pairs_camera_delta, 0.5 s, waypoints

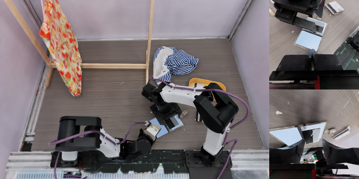R 181 147 982, 29 40 87, 84 -54 -4, 66. L 94 222 954, 64 -37 67, 73 55 -40, 0. Camera 960, -3 -50 -87

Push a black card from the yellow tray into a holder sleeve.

R: position x=-2 y=-9 z=+0 rotation rx=+2.1 ry=-0.2 rz=+0.6 grip=-1 | L: position x=-8 y=+8 z=+10 rotation rx=-0.8 ry=-3.1 rz=+2.9
